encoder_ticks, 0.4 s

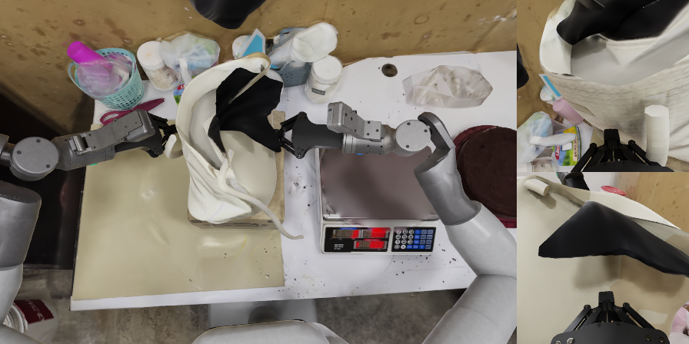R joints 49 53 -40 -102 50 17 49, 447 -39 375, 21 96 -19, 96 -16 22, 0. L joints -62 67 42 -104 -42 33 -57, 478 158 361, 41 -74 -53, -91 -27 -32, 0. Camera 174 8 975, 31 -2 -95, -7 -100 0
2603,2646,1598,888,2622,2246,2608,0,1340,2806,2530,867,1572,2420,1403,0

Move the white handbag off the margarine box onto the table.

2601,2622,1590,830,2629,2272,2565,0,1361,2861,2506,838,1534,2383,1380,0
